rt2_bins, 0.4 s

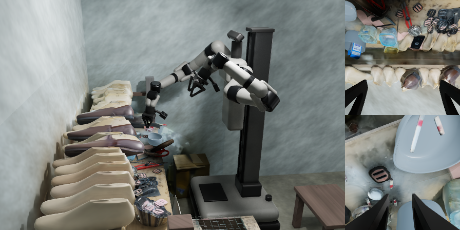R 486 -89 101, 12 -9 -99, 31 95 -5, 28. L 276 247 407, 57 -3 -82, 2 100 -2, 89. Camera 512 1806 859, -9 -94 -34, -100 9 0

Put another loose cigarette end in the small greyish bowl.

0 161 103 104 120 118 147 174 128 128 128 128 128 128 2
